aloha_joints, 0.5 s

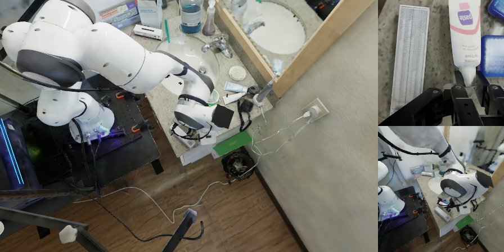R joints -33 17 -5 -127 13 127 17, 393 -264 45, -11 31 -94, 91 41 2, 17. Camera 240 -510 957, 14 26 -95, 88 -47 0
[-0.575, 0.293, -0.092, -2.220, 0.234, 2.224, 0.296, 0.20]

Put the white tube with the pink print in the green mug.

[-0.481, 0.062, -0.089, -2.273, 0.035, 2.185, 0.645, 0.00]
